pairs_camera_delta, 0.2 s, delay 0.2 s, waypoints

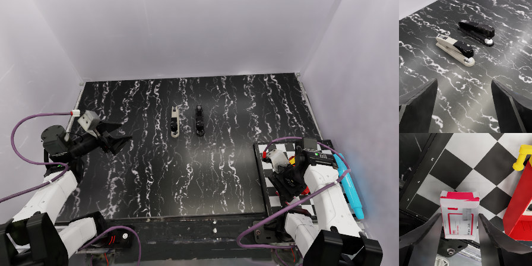R 300 210 781, -13 43 89, 79 -50 35, 40. L -261 -9 765, 73 -53 42, 68 60 -43, 64. Camera 835, -2 -55 -84

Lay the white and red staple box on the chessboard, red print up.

R: position x=+6 y=+1 z=+16 rotation rx=+1.5 ry=+3.6 rz=+2.9 grip=-6 | L: position x=+0 y=+0 z=+0 rotation rx=+0.1 ry=+0.1 rz=+0.3 grip=+1
